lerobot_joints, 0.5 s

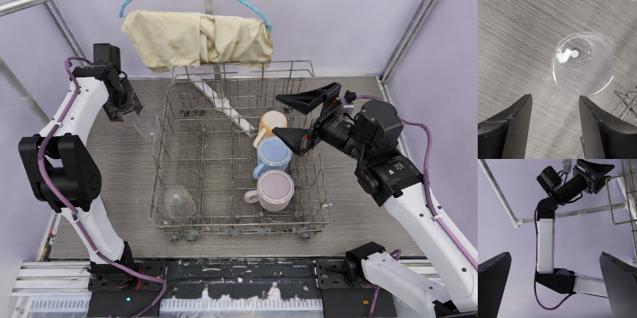R joints 20 55 52 -5 -24 94, 273 -94 371, 70 70 -13, -18 1 -98, 87. L joints 1 110 99 -50 -12 -25, 451 341 162, 45 22 -86, 50 -87 4, 46. Camera -111 -6 856, 50 1 -87, -1 -100 -1
{"right_j1.pos": 20.4, "right_j2.pos": 55.0, "right_j3.pos": 52.1, "right_j4.pos": -5.4, "right_j5.pos": -24.1, "right_j6.pos": 94.1, "right_grip.pos": 99, "left_j1.pos": 1.3, "left_j2.pos": 110.3, "left_j3.pos": 98.9, "left_j4.pos": -50.2, "left_j5.pos": -11.5, "left_j6.pos": -25.4, "left_grip.pos": 52}

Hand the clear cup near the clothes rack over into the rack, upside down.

{"right_j1.pos": 20.4, "right_j2.pos": 55.0, "right_j3.pos": 52.1, "right_j4.pos": -5.4, "right_j5.pos": -24.1, "right_j6.pos": 94.1, "right_grip.pos": 100, "left_j1.pos": 1.1, "left_j2.pos": 110.6, "left_j3.pos": 98.2, "left_j4.pos": -48.1, "left_j5.pos": -12.5, "left_j6.pos": -26.4, "left_grip.pos": 52}
